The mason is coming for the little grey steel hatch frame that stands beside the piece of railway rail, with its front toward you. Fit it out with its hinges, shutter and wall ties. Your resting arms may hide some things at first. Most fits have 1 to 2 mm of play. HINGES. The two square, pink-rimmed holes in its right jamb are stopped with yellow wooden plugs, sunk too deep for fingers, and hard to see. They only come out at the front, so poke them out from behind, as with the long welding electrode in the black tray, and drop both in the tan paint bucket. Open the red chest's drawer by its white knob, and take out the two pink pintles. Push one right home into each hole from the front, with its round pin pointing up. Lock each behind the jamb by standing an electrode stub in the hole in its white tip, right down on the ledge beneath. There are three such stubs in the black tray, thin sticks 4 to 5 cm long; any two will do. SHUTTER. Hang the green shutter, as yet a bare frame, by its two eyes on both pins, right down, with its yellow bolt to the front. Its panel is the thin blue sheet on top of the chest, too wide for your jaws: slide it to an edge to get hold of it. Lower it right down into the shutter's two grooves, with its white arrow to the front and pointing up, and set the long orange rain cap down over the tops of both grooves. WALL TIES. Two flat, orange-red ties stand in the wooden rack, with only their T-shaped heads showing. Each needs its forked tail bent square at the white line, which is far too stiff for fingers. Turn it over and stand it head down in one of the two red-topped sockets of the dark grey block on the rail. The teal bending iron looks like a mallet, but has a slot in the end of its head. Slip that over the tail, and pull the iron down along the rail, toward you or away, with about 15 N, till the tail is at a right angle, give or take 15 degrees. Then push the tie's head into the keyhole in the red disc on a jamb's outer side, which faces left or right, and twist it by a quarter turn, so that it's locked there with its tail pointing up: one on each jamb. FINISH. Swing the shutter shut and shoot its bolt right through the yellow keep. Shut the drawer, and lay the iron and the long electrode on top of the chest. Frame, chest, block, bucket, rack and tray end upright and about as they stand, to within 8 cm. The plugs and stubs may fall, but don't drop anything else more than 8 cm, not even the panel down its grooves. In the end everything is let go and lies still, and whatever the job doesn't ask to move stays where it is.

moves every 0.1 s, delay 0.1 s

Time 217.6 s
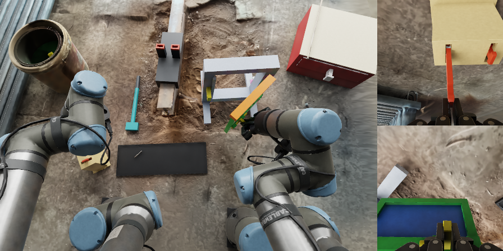C574 R542671300476593529427502432011 L388658280440574469546500411007

R473501527500530500490 L500460500
R474501529500530500490 L500468501
R478500531499530500490 L500484500
R481500533499529500490 L500493500
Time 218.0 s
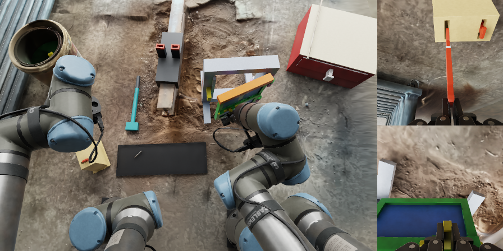C574 R532671310488593536407502464011 L388644280440574469546500411007

R487501528499523500490
R491501522500518500490
R496501510500509500490
R499501504500504499490
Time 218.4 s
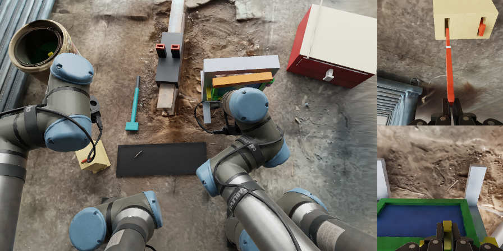C574 R528671320498593537400502491011 L388643280440574469546500411007

hold
hold
hold
hold
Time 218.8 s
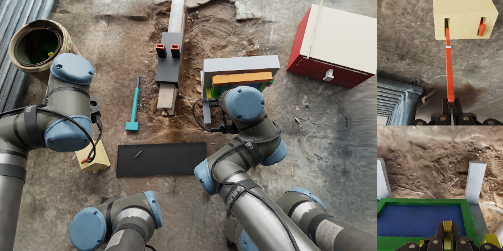C574 R527671320499593537400502493011 L388643280440574469546500411007

R499501501500502500490
R497501503500503500490
R496501503499503500490
R496501501
R496501500
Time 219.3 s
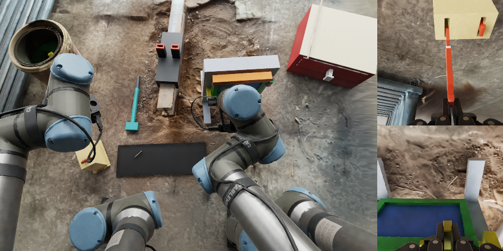C574 R527671321501593537400502496011 L388643280440574469546500411007

R495501500
R494500499
R500500500
R500500500
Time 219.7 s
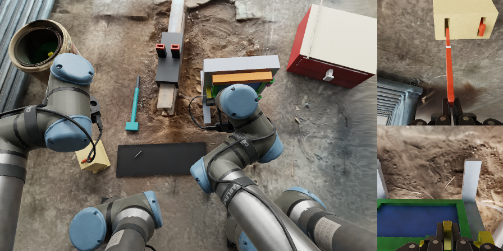C574 R525671321501593537400502496011 L388643280440574469546500411006

hold
hold
hold
hold
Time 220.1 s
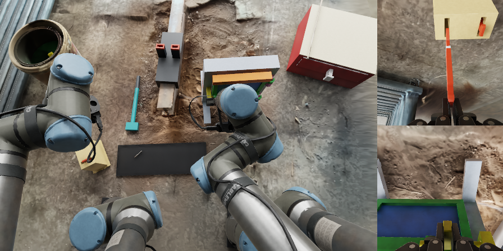C574 R525671321501593537400502496011 L388643280440574469546500411006

R502500501
R505500502500501500490
R504500502
R500500500
R500500500
R501500499
